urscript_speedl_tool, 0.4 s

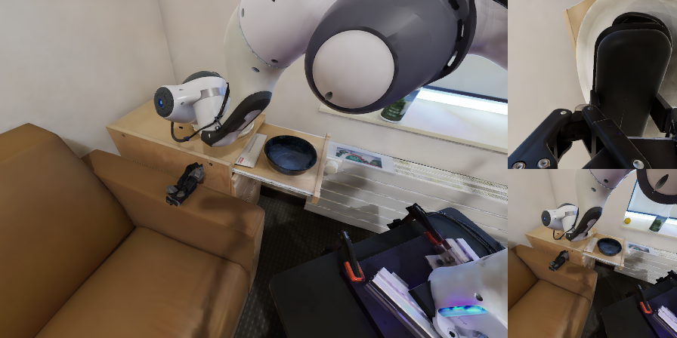R -87 430 710, 32 56 76, -44 80 -41, 53. Camera 488, 4 71 70, 100 -6 0

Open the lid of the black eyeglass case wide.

speedl(in_tool([-0.001, -0.002, 0.000, -0.01, 0.01, 0.01]), a=5)
rq_move(215)
